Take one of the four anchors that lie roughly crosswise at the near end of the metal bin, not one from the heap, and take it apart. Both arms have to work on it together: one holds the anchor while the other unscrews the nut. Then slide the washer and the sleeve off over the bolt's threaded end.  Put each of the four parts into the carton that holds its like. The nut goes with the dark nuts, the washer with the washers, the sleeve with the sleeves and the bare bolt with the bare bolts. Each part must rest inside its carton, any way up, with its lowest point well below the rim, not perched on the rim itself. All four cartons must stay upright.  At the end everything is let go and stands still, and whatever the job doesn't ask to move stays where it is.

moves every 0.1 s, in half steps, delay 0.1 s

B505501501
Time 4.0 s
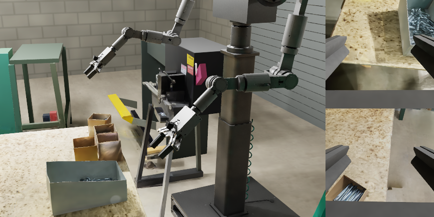C520 R388642772430565472463499593076e517599829 L490659565431567473464500593077e622602614 E500556

R499500508 L504500495 B510501500
R500500506 L504500495 B514502500
R499498504 L503500497 B518502500
R499498504 L503500497 B519503500
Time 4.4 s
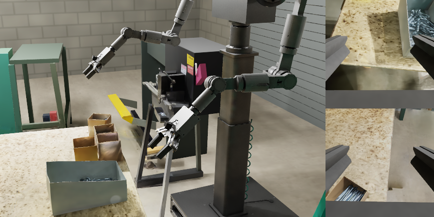C520 R386642771430565472463500593075e515599828 L488659565431567473464500593076e621602613 E500556

R500500504 L503500497 B520503500
B520503500
B520503500
B520503500
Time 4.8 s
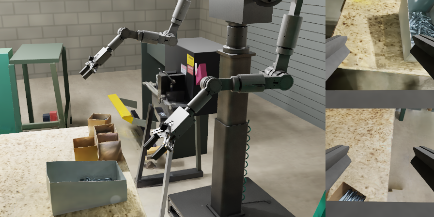C520 R382642769429565472463499593075e511599826 L484659562431567473464500593076e616602611 E500556

B520503500
B520504500
B520504500
B520504500
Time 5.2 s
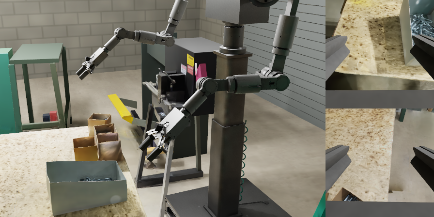C520 R377642767429565472463499593075e506599823 L479659560431567473464500593076e612602609 E500556

B520503500
B520503500
B520503500
B520503500
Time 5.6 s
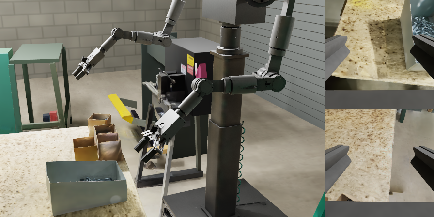C520 R373642764429565472463499593075e502599821 L475659558431567473464500593076e607602606 E500556

B520504500
B519504500
B519504500
B519503500
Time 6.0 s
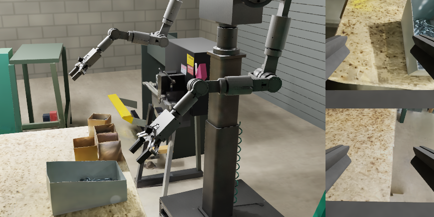C520 R368642762429565472463499593075e498599818 L470659555431567473464500593076e603602604 E500556

B520503500
B520503500
B520503500
B520503500
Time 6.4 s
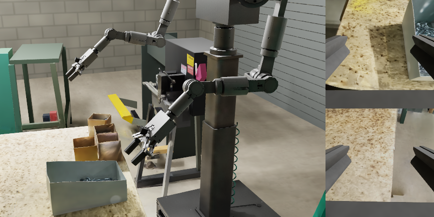C520 R364642760429565472463499593075e493599816 L466659553431567473464500593076e599602601 E500556

B520503500
B520504500
B520504500
B520504500
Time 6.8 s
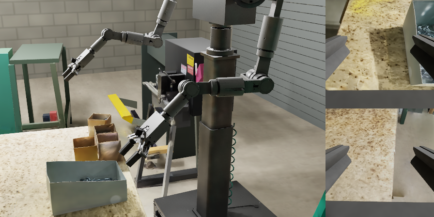C520 R359642757429565472463499593075e489599814 L462659551431567473464500593076e594602599 E500556

B520503500
B520503500
B520503500
B520503500
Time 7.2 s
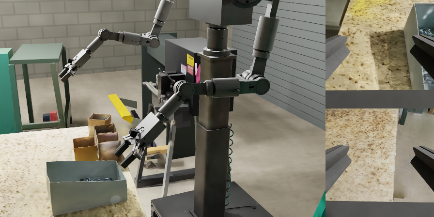C520 R355642755429565472463499593075e484599811 L457659548431567473464500593076e590602597 E500556

B520504500
B519504500
B519504500
B519503500
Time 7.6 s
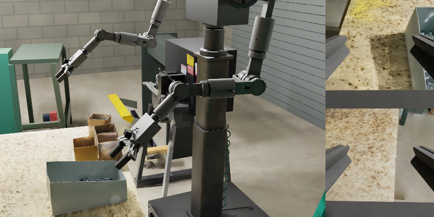C520 R351642752429565472463499593075e480599809 L453659546431567473464500593076e585602594 E500556

B520503500
B520503500
B520503500
B520503500
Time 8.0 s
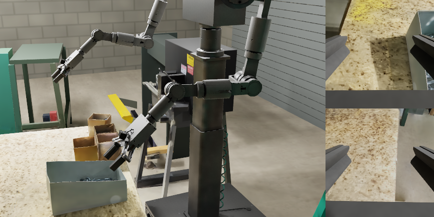C520 R346642750429565472463499593075e476599806 L449659543431567473464500593076e581602592 E500556

B520503500
B520504500
B520504500
B520504500
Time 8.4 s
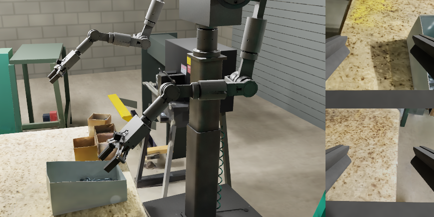C520 R342642748429565472463499593075e471599804 L444659541431567473464500593076e577602590 E500556

B520503500
B520503500
B520503500
B520503500
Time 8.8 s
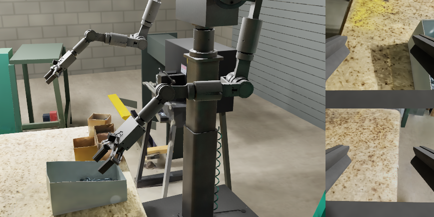C520 R337642745429565472463499593075e467599802 L440659539431567473464500593076e572602587 E500556

B520504500
B520504500
B519504500
B519503500
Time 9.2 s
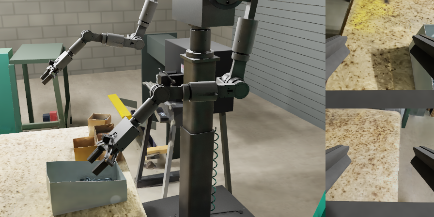C520 R333642743429565472463499593075e462599799 L435659536431567473464500593076e568602585 E500556

B519503500
B520503500
B520503500
B520503500
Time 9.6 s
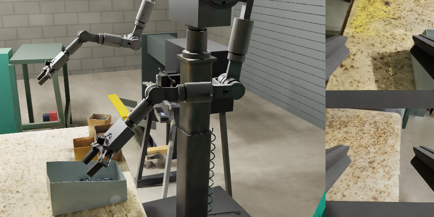C520 R329642741429565472463499593075e458599797 L431659534431567473464500593076e563602582 E500556

B520503500
B520504500
B520504500
B520504500
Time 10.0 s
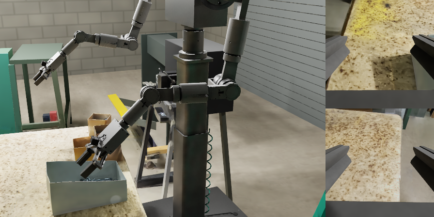C520 R324642738429565472463499593075e453599795 L426659531431567473464500593076e559602580 E500556

B520503500
B520503500
B520503500
B520503500
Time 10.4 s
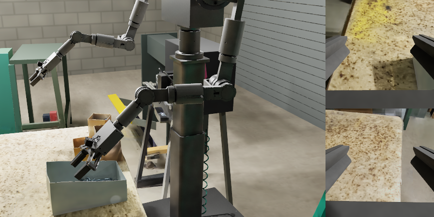C520 R320642736429565472463499593075e449599792 L422659529431567473464500593076e554602578 E500556

B520504500
B519504500
B519504500
B519503500
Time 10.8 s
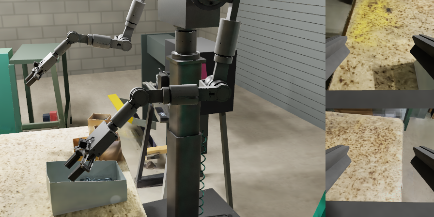C520 R315642733429565472463499593075e445599790 L418659527431567473464500593076e550602575 E500556

B520503500
B520503500
B520503500
B520503500
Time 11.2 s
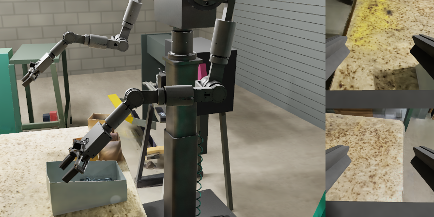C520 R311642731429565472463499593075e440599787 L413659524431567473464500593076e546602573 E500556

B520504500
B520504500
B520504500
B515503500
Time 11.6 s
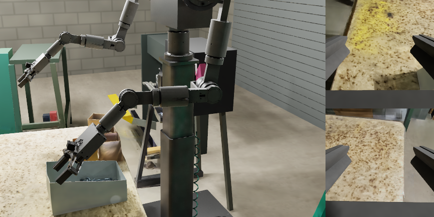C520 R307642729429565472463499593075e436599785 L409659522431567473464500593076e542602571 E500556

B510502500
B505501500
hold
hold
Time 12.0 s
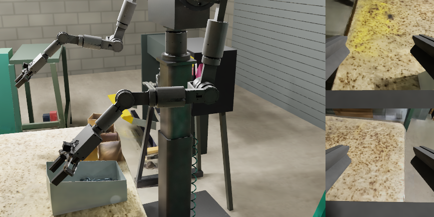C520 R304642727429565472463499593075e433599783 L406659521431567473464500593076e539602570 E500556

hold
R515494489491506490460 L505498519508490497464
R531488478484510481460 L513496538517482494464
R555480453470518466460 L520492573530468490473
R577472438459528453480 L529490598540454486492e452500571
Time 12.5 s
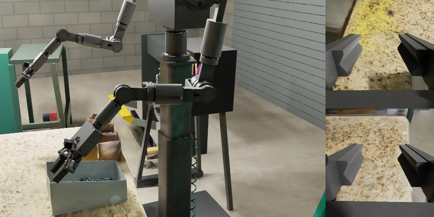C520 R309641724435570470470512595037e433599779 L409659525437572472454493588041e535602576 E500556

R584466430456530450500 L530488612541448484505e443494566
R587466429456530448500 L532488608537446483500
R587466429462532446500 L531486610535444482500
R587464429469532444500 L528484613535442484500e438484531
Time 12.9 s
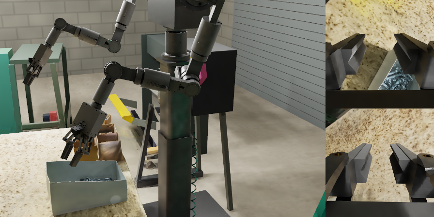C520 R328634710457580458505548588024e431596762 L416657549457587475421477557038e523601592 E500556

R589464430472532441500 L529484611529442482500e443488496
R587464429473534439500 L533486606523442479500
R587464429479536440500 L532484608519438480500
R589464430484534438500e482468448 L533486606517438479500e431476494
